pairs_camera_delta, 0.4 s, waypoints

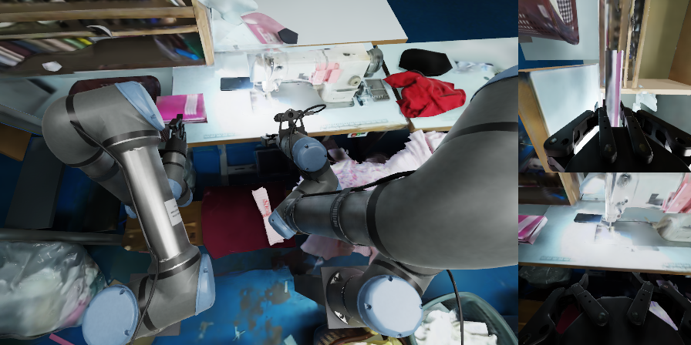R 72 -140 815, -16 -33 93, 98 -18 11, 87. L -302 -205 865, -4 -88 47, 1 -47 -88, 24. Camera 810, 2 -40 -92

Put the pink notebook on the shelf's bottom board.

R: position x=+1 y=+0 z=+0 rotation rx=-0.1 ry=+0.0 rz=+0.0 grip=+1 | L: position x=-125 y=-70 z=-57 rotation rx=+0.5 ry=-0.3 rz=+0.2 grip=-24
